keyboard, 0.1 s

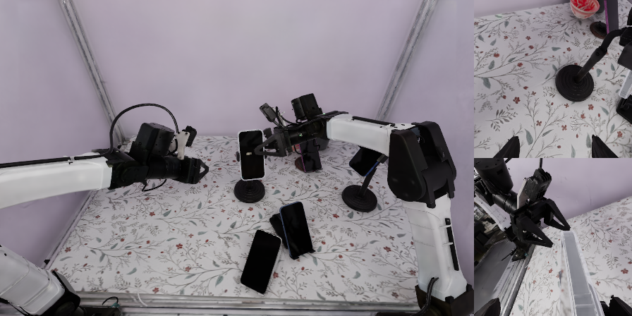R 46 433 560, -95 19 -23, -13 46 88, 93. L -123 475 522, 50 60 63, 85 -18 -50, 63. Camera 668, -1 64 77, 100 2 0

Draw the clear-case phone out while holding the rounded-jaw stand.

L> x1
